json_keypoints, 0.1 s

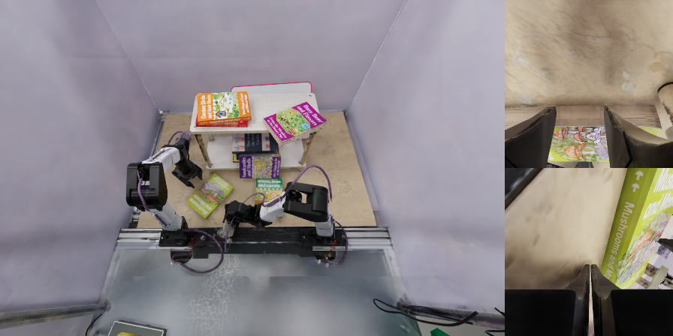R 140 126 11, 24 71 -66, 26 61 75, 0. L 265 282 36, 4 2 -100, 79 -62 1, 50. Camera -176 -3 952, 49 1 -87, 0 -100 -1
{"right": {"points": [111.0, 40.5, 90.6, 137.4, 119.6, 3.7, 142.7, 131.8, 18.7]}, "left": {"points": [260.4, 279.4, 156.3, 292.0, 260.9, 36.8, 237.2, 303.7, 35.9]}}

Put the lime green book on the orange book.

{"right": {"points": [113.2, 42.3, 85.8, 138.6, 120.6, -2.1, 144.2, 132.9, 12.7]}, "left": {"points": [258.0, 277.0, 140.3, 287.7, 258.3, 20.1, 232.0, 302.3, 20.5]}}
